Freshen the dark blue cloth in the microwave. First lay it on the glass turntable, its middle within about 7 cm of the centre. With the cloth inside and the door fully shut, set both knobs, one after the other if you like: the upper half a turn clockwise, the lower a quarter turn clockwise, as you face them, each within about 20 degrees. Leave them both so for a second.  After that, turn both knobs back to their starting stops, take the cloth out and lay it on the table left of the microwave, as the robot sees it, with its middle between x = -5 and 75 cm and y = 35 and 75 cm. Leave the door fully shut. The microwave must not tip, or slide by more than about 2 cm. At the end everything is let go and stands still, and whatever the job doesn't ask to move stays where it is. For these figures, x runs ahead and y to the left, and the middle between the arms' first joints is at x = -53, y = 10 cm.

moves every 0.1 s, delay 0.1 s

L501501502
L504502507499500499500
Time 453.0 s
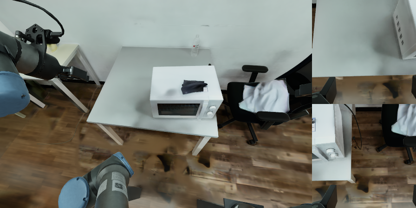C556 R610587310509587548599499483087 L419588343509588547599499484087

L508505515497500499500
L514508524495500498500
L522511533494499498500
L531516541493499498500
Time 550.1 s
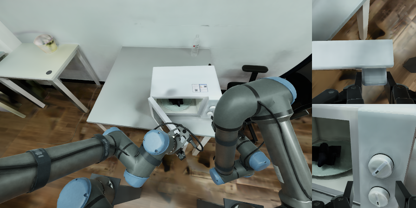C556 R576683346472531591596500529051 L516674298532593519552499415028

R487501503 L483500494501506500490
R488501503 L484500495500505500490
R488501503 L484500495500505500490
R487501503 L484500495500505500490
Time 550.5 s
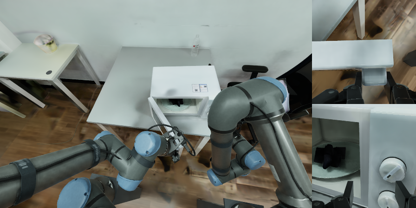C556 R572683347472530591595500530051 L511674295533593517546500411028

R489501502 L486500496500505500490
R489501502500499500500 L486500496500505501490
R489501503 L485500497500505500490
R487501503 L483500496501505500490
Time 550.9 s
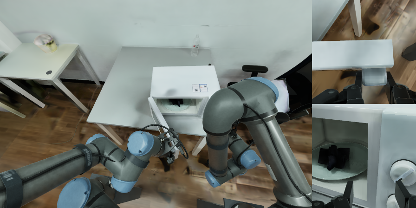C556 R568683348471531591595500530051 L506674293534593514540499408028

R487500503 L483500497500505500490
R488500503 L483500497501505501490
R488500503 L483500497500505500490
R487500503 L483500497501505500490
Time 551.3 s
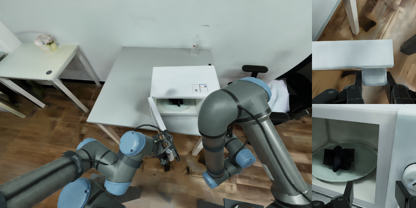C556 R563683349471531591595500531051 L500674292535593512533500406028

R489500503 L486500498500504500490
R489500503 L486500499500505500490
R489500503500499500500 L485500499500505500490
R487500503 L483500499501506500490
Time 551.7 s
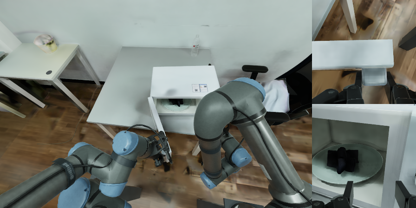C556 R559683350471531591595500531051 L495674291536593509527499404028

R488500503 L483500499501505501490
R487501503 L483500499501505500490
R487501503 L482500499500505500490
R487500503 L482500500500505500490
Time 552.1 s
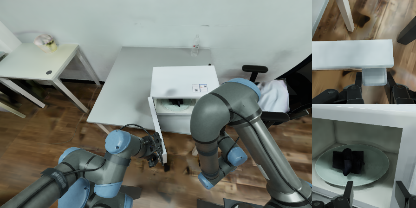C556 R554684351470531590595500532051 L489674290537593507520500402028

R489500503 L485500500500505501490
R489500505499500500500 L492500500
R488500507497500499500 L497500501
R486499508496500499500
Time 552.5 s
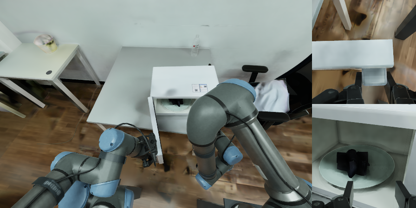C556 R550684353470532590595500532051 L484674289537593505515499401028

R486499508497501499500
R487500507497501499500
R488500507
R490500506498501499500
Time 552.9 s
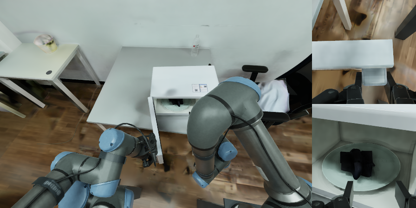C556 R545684355471536589595500531051 L484674289537593505515499401028

R491500505498501500500
R492500505
R492499505498500500500
R492500504
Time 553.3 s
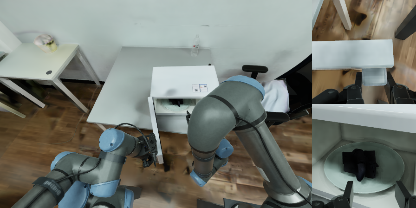C556 R542684357472538588595500530051 L484674289537593505515499401028

R494499503498500499500
R495500503
R495500503498501499500
R495500503
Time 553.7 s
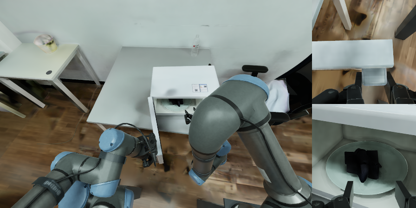C556 R539683358473540587595500530051 L484674289537593505515499401028

R495500503
R497500503
R497500502
R497500502499500500500
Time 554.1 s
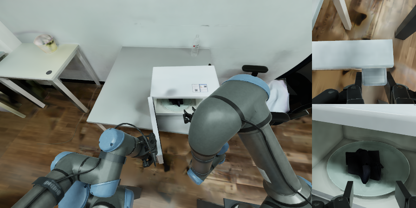C556 R538683359473541587596500529051 L484674289537593505515499401028

R497500502
R497500502
R498500501
R497500501499501500500
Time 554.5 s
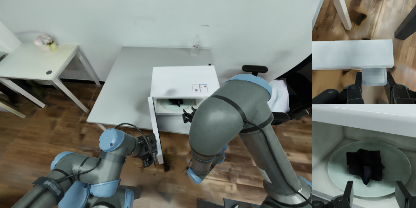C556 R537683360473542587596500529051 L484674289537593505515499401028

R498500502
R497500502
R498500502
R498500501499500499500
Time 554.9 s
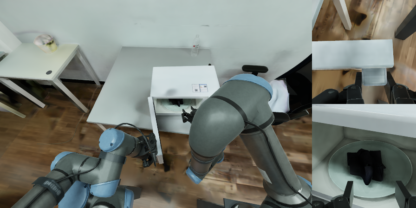C556 R536683360474542587596500529051 L484674289537593505515499401028

R498500502
R498500502
R498500501
hold
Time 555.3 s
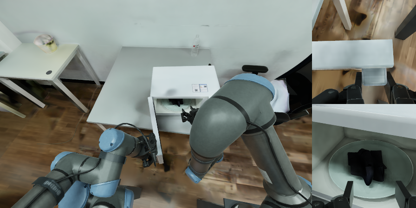C556 R535683361474543586596500529051 L484674289537593505515499401028

hold
hold
hold
R499503505501501500489
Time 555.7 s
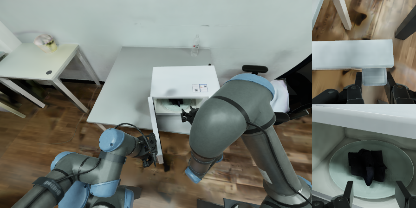C556 R535683361474543586596500529051 L484674289537593505515499401028

R497506511502502501489
R496509514502503501490
R496509514502503501500
R497509513502503500500
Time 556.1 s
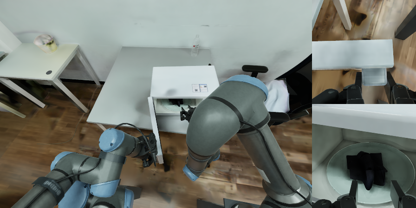C556 R534685365476541588596500526041 L484674289537593505515499401028

R496509514503503500500
R496509513503503500500
R497506509
R497506509502502500500
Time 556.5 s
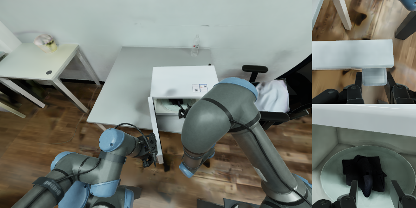C556 R532688370479538590597500523041 L484674289537593505515499401028

R496507511502502500500
R495509514503503500500
R496509513503502501500
R496509513503503501500
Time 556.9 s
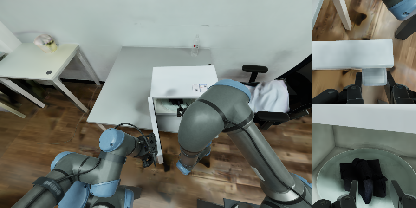C556 R531690374482535592598499520041 L484674289537593505515499401028

R496509514502503501500
R496509514502503500500
R497507509
R498508509502502500500
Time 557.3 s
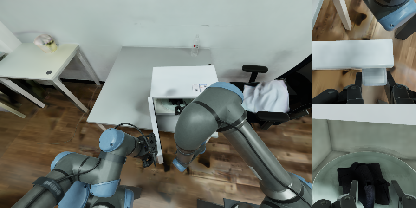C556 R529693379484532593599500517041 L484674289537593505515499401028

R498507511502502500500
R497509514503503500500
R496509513503503500500
R497510513503503500500
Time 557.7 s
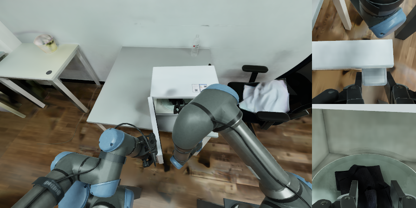C556 R528695383487529595599500514041 L484674289537593505515499401028

R496509512502502501500
R497508511502502500500
R498507509
R499508507501502500500
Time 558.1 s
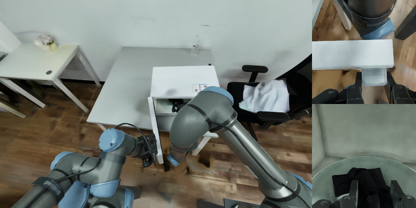C556 R527697387490526596599500511041 L484674289537593505515499401028

R499509505
R500510505
R499509504
R499508504499501500500
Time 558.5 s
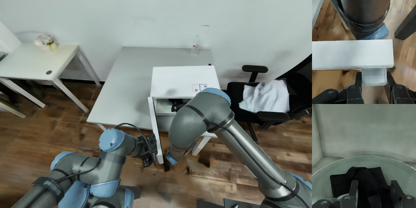C556 R526700389491525596600500509041 L484674289537593505515499401028

R499507504
R500507504
R500506503
R501506501
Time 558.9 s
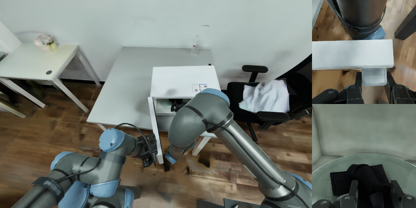C556 R526702391492526596600501508041 L484674289537593505515499401028

R501506501
R500506501499500499500
R500506501
R500505500
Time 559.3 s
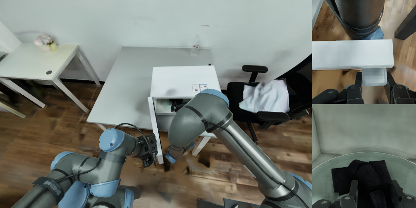C556 R526703391492526596600500508041 L484674289537593505515499401028

R501504500
R501505500499500500500
R501505501
R500505501
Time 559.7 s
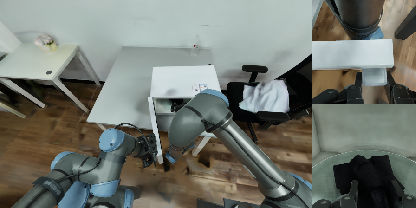C556 R526704392492527596600500508041 L484674289537593505515499401028

R500504501
R500505500499500500500
R501505500
R501505500
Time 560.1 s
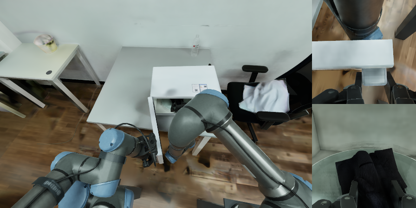C556 R526705392492528596600500508041 L484674289537593505515499401028

R501505501
R500505501499500499500
R501504500
R501503499
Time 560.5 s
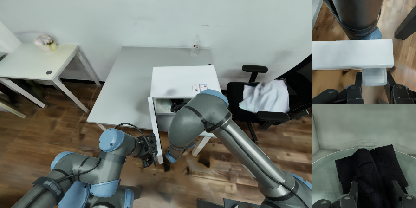C556 R526706392492528596600500508041 L484674289537593505515499401028

hold
hold
hold
R500501500499500500460
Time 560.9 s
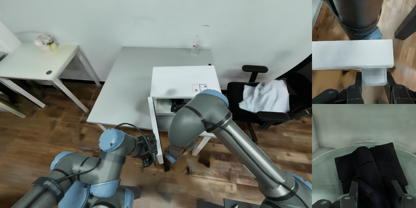C556 R526707392492529595600500508041 L484674289537593505515499401028

R500501500499500500460
R500501500500500500461
R501504499499500499475
R501503499499500499480
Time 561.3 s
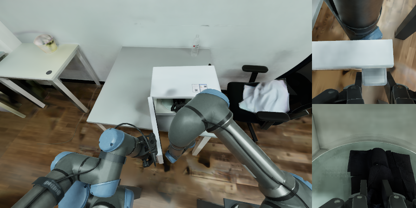C556 R526705392492529596600501508019 L484674289537593505515499401028

R500504499499500499480
R500503498500500499481
R500503499
R500503499
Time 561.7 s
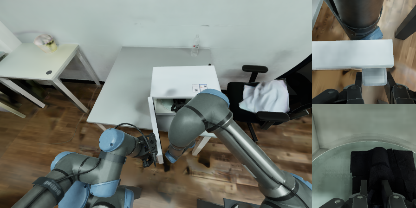C556 R526705392492529596600500508019 L484674289537593505515499401028

R501503500
R501503500
R500503499
R501503499
R501503499
R501503499
R500503499
R500503499
R501503500
R501503500
R501503499
R501503499
R501503499
R501493496501496500490
R501483492504492501490
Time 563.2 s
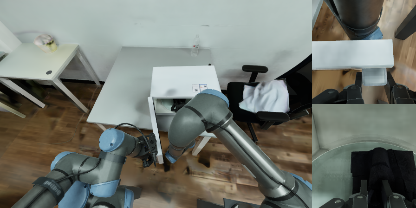C556 R526705392492528596600500508019 L484674289537593505515499401028

R503474487506489501490
R503472485506490501483
R508470477502492500485
R512469470500494500485
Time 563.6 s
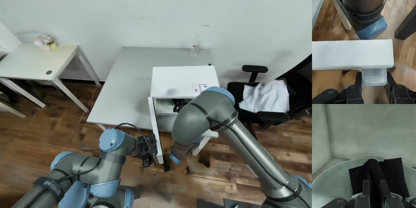C556 R527697387480522595598500520014 L484674289537593505515499401028

R517468463498496499485
R518468461497496499490
R517468459497496499490
R517468459497496500490
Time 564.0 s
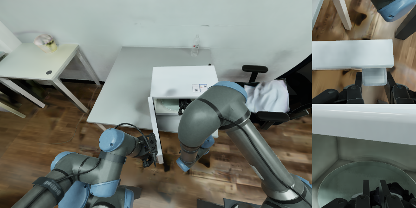C556 R533685374475525593597500526014 L484674289537593505515499401028

R510480474
R504490489
hold
hold
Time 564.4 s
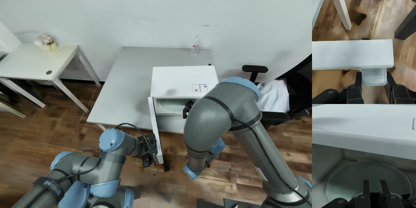C556 R536679365472527592596500529014 L484674289537593505515499401028

hold
hold
hold
hold
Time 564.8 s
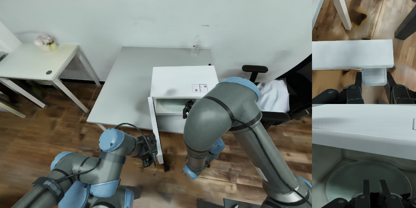C556 R536679365472527592596500529014 L484674289537593505515499401028

hold
hold
hold
hold
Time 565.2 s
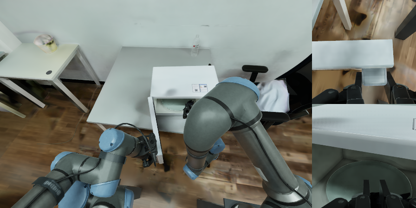C556 R536679365472527592596500529014 L484674289537593505515499401028

hold
hold
hold
hold
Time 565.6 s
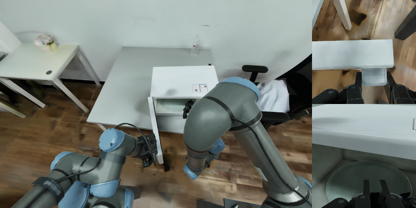C556 R536679365472527592596500529014 L484674289537593505515499401028

hold
hold
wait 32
R504502496
R508503492499499500490
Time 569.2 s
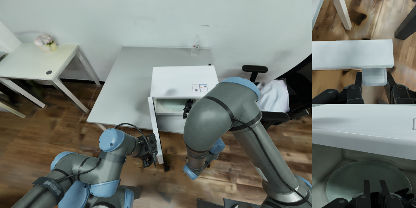C556 R536679365472527592596500529013 L484674289537593505515499401028

R511504488
R512505488
R512505488
R511505489499500499490
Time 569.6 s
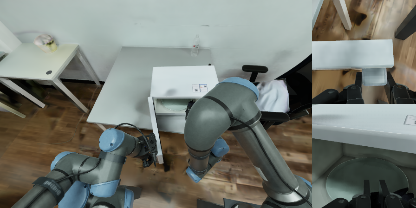C556 R539679361471527592596501530013 L484674289537593505515499401028

R511504489
R511504489
R512505488499499499490
R512505488
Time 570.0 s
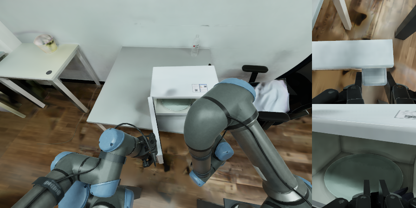C556 R543680357471528592595500530013 L484674289537593505515499401028

R512505488
R510505489
R511505489499499500490
R511505489
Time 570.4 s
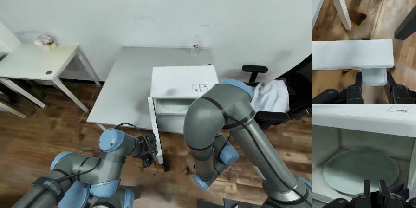C556 R547681353471529591595500531013 L484674289537593505515499401028

R512505488
R511505488
R512505488499500499490
R511504489
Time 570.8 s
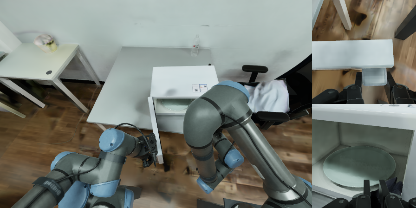C556 R551683349470529591595500531013 L484674289537593505515499401028

R512503492 L505500502501497500490
R514502495 L511500502501495500490
R516502497 L516500503501494500490
R516502496 L515500503500495500490
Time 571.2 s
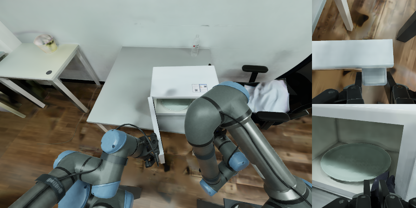C556 R555683346470530590595500532013 L487674290537593507519500402028

R515502496 L516500503500495500490
R515501496 L515500504500494500490
R515501497 L516500504500494500490
R513501497 L512500503500495500490
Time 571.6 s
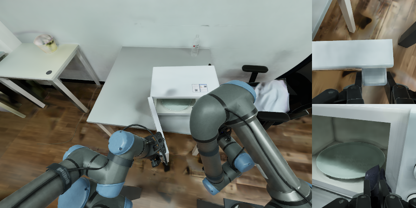C556 R561683345470530590595500532013 L493674290537593509525500403028

R513502497 L512500504500495501490
R514502496 L513500504501495501490
R516501496499501500490 L516500505500494500490
R516501496 L515500505501494500490
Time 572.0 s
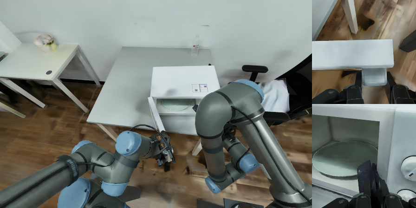C556 R565683344470530591595500532013 L498674291536593511531500405028

R516501497 L515500506500494500490
R516501497 L515500506501494501490
R515501497 L515500506500494500490
R512501497 L512500505500495500490
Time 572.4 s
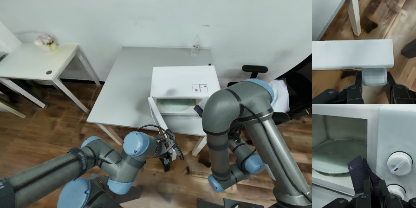C556 R571683343470531591595500531012 L504674293535593514538500408028

R512501497500501500490 L512500505500495500490
R513501496 L512500506500495501490
R516501496 L514500507501494501490
R516501496 L514500507500494500490
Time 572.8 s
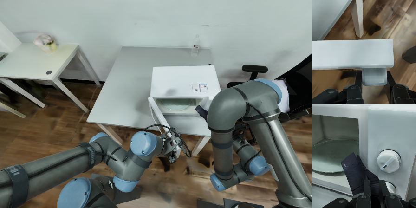C556 R575683341471530591595500530012 L509674295534593516544499410028

R516501496 L515500508501494500490
R515501497500501500490 L515500508500494500490
R515501497 L515500508501494500490
R512501498 L511500506500495500490
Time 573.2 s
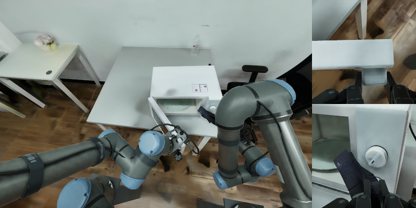C556 R581683340472530591595500530012 L515674297532593519550500414028

R513501497 L511499507500495500490
R513501497 L512499508500495501490
R516500497 L514500509500494500490
R515500497500501499490 L514500510501494500490
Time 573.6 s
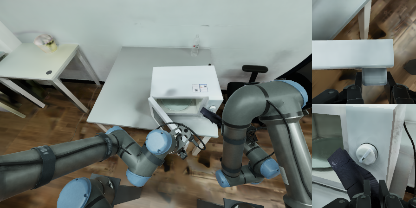C556 R586683339472530591596500529012 L519674299531593520556500417028

R515500497 L514499510501494500490
R515501497 L514499510501494501490
R516501497 L513499510500494500490
R513500498 L511499508500495500490
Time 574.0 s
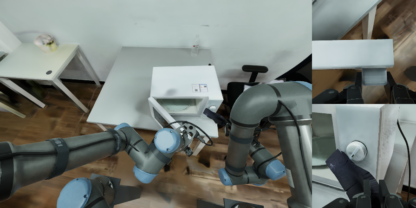C556 R591683338473531591596500529012 L524674302529593523562500421028

R512500497 L511499509500496500490
R513500497500501500490 L512499510501495500490
R515500497 L513499511500495500490
R515500497 L513499512501494500490
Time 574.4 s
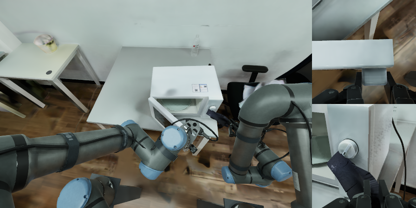C556 R596683337473531591596500528012 L529674305528593524566500425028

R515500497 L513499512500494500490
R515500497 L513499512501494500490
R515500497 L512499511500494500490
R513500497 L510499510501495500490
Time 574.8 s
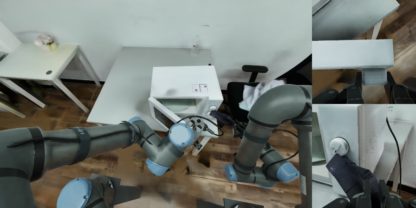C556 R601683335474531591596500528012 L533674309526593526572500430028

R508501498 L510499510500495500490
R503501500 L510499511500495500490
L512499513500494500490
L512499514501494500490
